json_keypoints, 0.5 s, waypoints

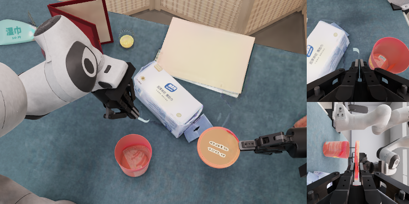R 285 -185 194, -27 96 -6, -1 6 100, 8. L 318 115 164, -15 -53 -83, -98 18 6, 2. Camera 21 -9 1005, 37 9 -92, 22 -97 0
{"right": {"points": [317.2, -300.6, 200.9, 285.1, -186.1, 179.7, 284.8, -184.4, 208.1]}, "left": {"points": [335.8, 179.1, 264.1, 307.3, 117.4, 164.6, 328.9, 113.5, 163.2]}}

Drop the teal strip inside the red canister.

{"right": {"points": [317.5, -300.6, 199.5, 285.0, -185.7, 183.7, 284.8, -184.7, 203.9]}, "left": {"points": [286.2, 152.7, 301.9, 254.8, 111.7, 193.1, 273.2, 103.2, 192.9]}}
